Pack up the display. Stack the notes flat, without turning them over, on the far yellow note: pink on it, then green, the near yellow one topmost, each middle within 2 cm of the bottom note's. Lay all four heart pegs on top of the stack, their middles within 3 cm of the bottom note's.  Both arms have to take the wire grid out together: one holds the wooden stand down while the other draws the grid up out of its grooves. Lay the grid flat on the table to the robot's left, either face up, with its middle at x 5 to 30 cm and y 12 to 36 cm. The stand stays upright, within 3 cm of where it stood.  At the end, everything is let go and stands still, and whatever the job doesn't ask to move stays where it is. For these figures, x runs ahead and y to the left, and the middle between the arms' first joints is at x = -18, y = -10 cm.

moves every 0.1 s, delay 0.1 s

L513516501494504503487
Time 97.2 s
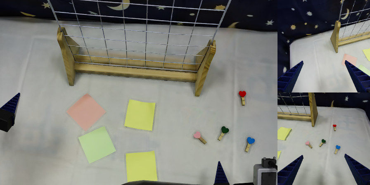C571 R561694275495558581600500506104e567631155 L427664311526558577594504465103e400638197

L526532501488508506487
L534538502486510507492
L534540502486510507500
L535541502485510507500
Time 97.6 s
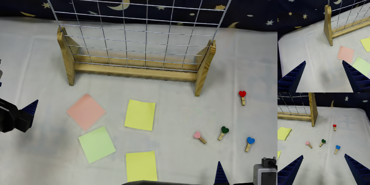C571 R561694275495558581600500506104e567631155 L437677311528572564589506455091e398640209

L534541502485510508500
L534540503485511508500
L534541502485510507500
L534540502486510507500
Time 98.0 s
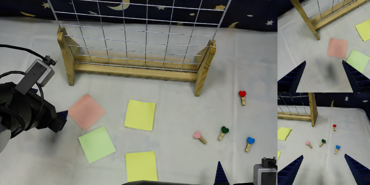C571 R561694275495558581600500506104e567631155 L451694311526587542581505441091e402644230

L533540501485510508500
L527534502487508507500
L522527502490507505500
L511515501495504503500
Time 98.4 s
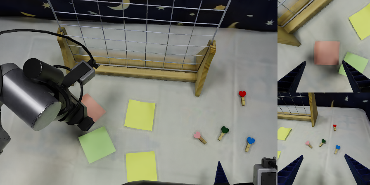C571 R561694275495558581600500506104e567631155 L464709311521596521572500430091e413647246

L503504500
hold
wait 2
L499503500
L499505500
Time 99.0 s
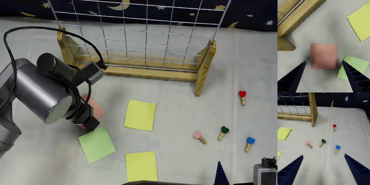C571 R561694275495558581600500506104e567631155 L465712312519596518570500429091e417647249

L500506500
L501505500
L501505500
L501505500500501500500
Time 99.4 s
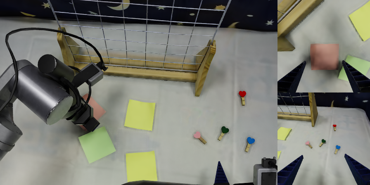C571 R561694275495558581600500506104e567631155 L465714312519596518570500429091e417648249

L501506500
L501505500
L501504500
L500505500
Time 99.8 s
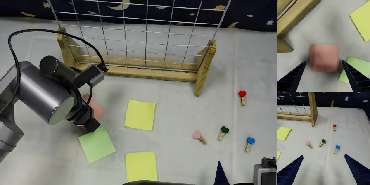C571 R561694275495558581600500506104e567631155 L466716312519596518570500428091e417648249

L500506500500501500500
L500505500
L501505500
L501505500
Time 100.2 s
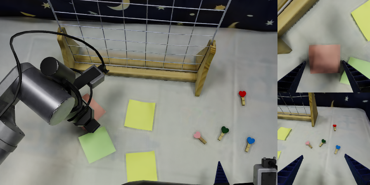C571 R561694275495558581600500506104e567631155 L465718312519597518569500428091e418648248

L501506500
L500506500
L500506500
L500500500
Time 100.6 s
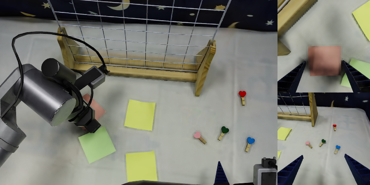C571 R561694275495558581600500506104e567631155 L466719312519596518569500427091e418649248

L500500500
L499502500
hold
hold
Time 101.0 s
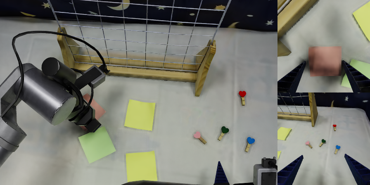C571 R561694275495558581600500506104e567631155 L466719313519596518569500427091e418648249

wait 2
L500502500
L500502500500500500478
L500501499501500500478
L498501500501500500488
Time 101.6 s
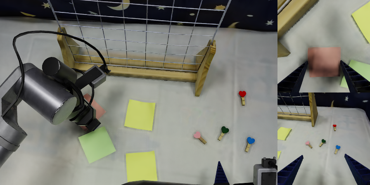C571 R561694275495558581600500506104e567631155 L466719313520596518569500427079e418649249

L498501499500500500492
L498501499500500500492
L498501500500500500493
L498488500
L498475499
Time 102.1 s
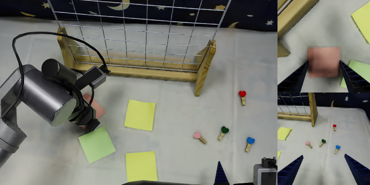C571 R561694275495558581600500506104e567631155 L466719312520596518569500427076e418649248

L501480503
L502492503
L500498501
hold
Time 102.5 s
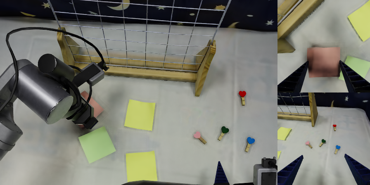C571 R561694275495558581600500506104e567631155 L466713312520596519569500427076e418648249

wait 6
L518500498500491500490
L535501496499482500490
L550501492499479499490
L550501493500476500490
L550501492500477499490
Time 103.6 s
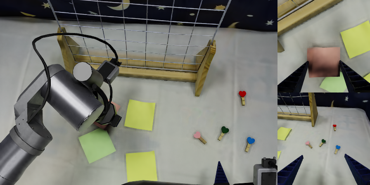C571 R561694275495558581600500506104e567631155 L480713311513596523587500450076e429652250

L548501492499478499490e538501510
L538502493499482500490e527496514
L529501496500487501490
L514501497500493501490
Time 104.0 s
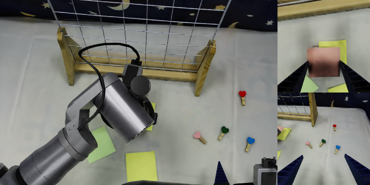C571 R561694275495558581600500506104e567631155 L498713308507596526598499479076e444653252

L505501498
hold
Le497498503
Le497498503
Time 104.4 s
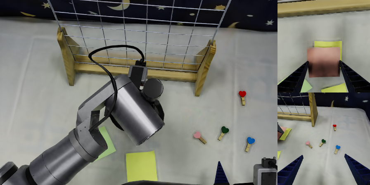C571 R561694275495558581600500506104e567631155 L500713307505596526599499483076e447653253

hold
hold
hold
hold
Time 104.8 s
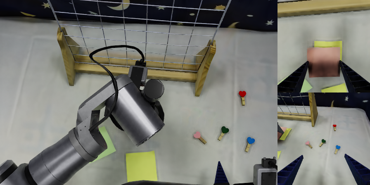C571 R561694275495558581600500506104e567631155 L500713307505596526599500483076e447653253

L506508505
L512515511
L509512506
L502507501e493492513
L500503500500500500514e490493512
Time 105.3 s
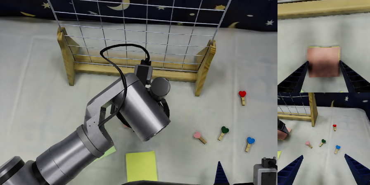C571 R561694275495558581600500506104e567631155 L504718309506596526599499483076e450652255

L497500502500501501509
hold
hold
hold
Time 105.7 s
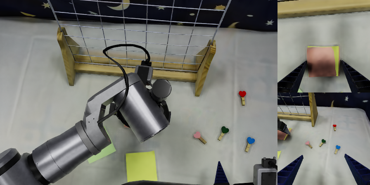C571 R561694275495558581600500506104e567631155 L503718309505596526598499483085e448650258

hold
L499492501
L500484500
L491482493501494500512
L480485484501487499512e476500498
L467495472500480499507e468504489
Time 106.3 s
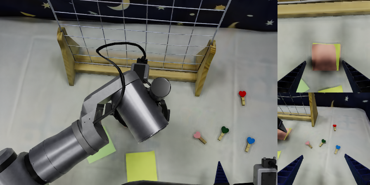C571 R561694275495558581600500506104e567631155 L500713307503596526600499490093e445651257

L460500467500477500500
L460504462499476500500
L461503465500476500500
L468503471500481500500e477504477
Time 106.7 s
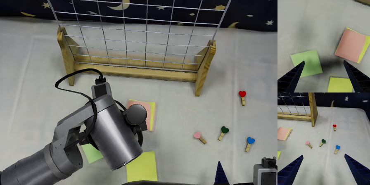C571 R561694275495558581600500506104e567631155 L483713295494596526597499525096e433654249

L475502477499486499500e480500484
L488501488500493500500
L497500496
L502499499
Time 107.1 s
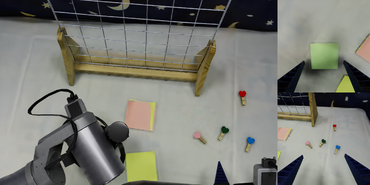C571 R561694275495558581600500506104e567631155 L474713288489596525591499542096e426654242

hold
hold
L501507501
L500515504
L499515502
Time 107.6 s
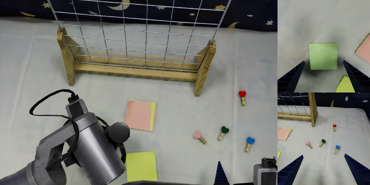C571 R561694275495558581600500506104e567631155 L475714288490596525591499542096e426655242

L499511500
L500507499499500500490e495497505
L500505499499500500490e494496506
L499502502500501500476
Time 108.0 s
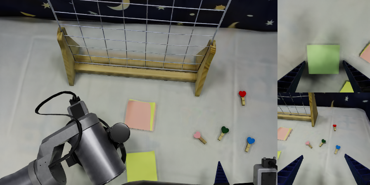C571 R561694275495558581600500506104e567631155 L475719289490596524591499542090e426654243

L499502500500500500480
L500502499500500500490
L500502499500500500494
L500502499500500500494
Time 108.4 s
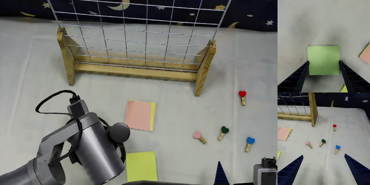C571 R561694275495558581600500506104e567631155 L474719289490596525591499542074e425654244

L500502499500500500494
L500489499500500500504
L500476498
L500482501
L500495502
hold
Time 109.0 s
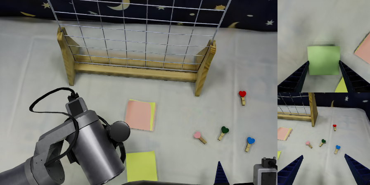C571 R561694275495558581600500506104e567631155 L475713289490596525591499542074e426653245

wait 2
L518500513500512500500
L537499525500525500500
L548498533500530500500
L548500534500531500500
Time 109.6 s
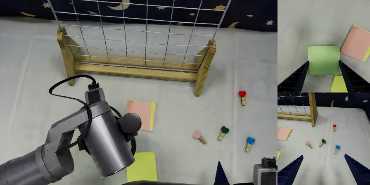C571 R561694275495558581600500506104e567631155 L485713295496597526598499518074e430651252

L540500529501526500500
L531500523501520501500e517483527
L516500512500510500500e508488517
L503499505
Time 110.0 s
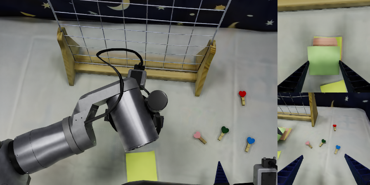C571 R561694275495558581600500506104e567631155 L500713305505596526599499484074e439646263

hold
hold
hold
L504508505
L509515510
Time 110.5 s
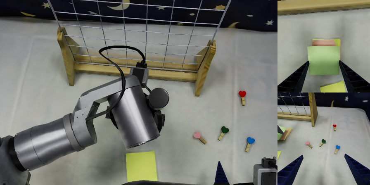C571 R561694275495558581600500506104e567631155 L501713306506596526599499483074e439645265

L506512507
L501507502
L500503500500500501514
L501501499500500500510
